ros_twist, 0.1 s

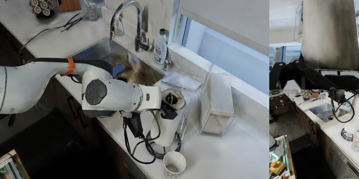R 675 -221 295, 77 -18 -62, 22 97 0, 82. Camera 259 -501 932, 42 50 -76, 76 -65 0

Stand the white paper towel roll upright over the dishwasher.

twist: {linear: {x: -0.009, y: 0.001, z: 0.027}, angular: {x: 0.02, y: -0.03, z: -0.01}}
gripper: {position: 0.042}
